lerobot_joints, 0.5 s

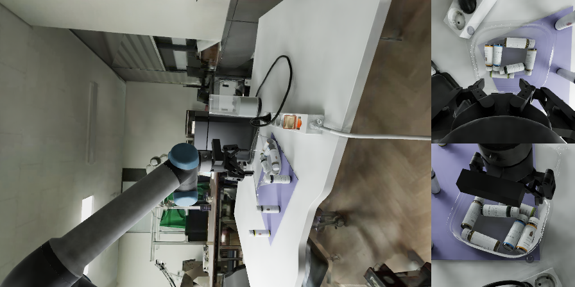R joints -201 -62 105 -139 -84 94, 628 -69 79, 13 7 -99, -91 42 -9, 85. Camera -27 -500 283, 87 48 -9, -6 -8 -99
{"j1.pos": -201.0, "j2.pos": -62.0, "j3.pos": 104.9, "j4.pos": -138.5, "j5.pos": -83.8, "j6.pos": 93.6, "grip.pos": 100}

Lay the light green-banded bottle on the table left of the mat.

{"j1.pos": -202.8, "j2.pos": -56.9, "j3.pos": 108.5, "j4.pos": -149.5, "j5.pos": -78.7, "j6.pos": 92.4, "grip.pos": 100}
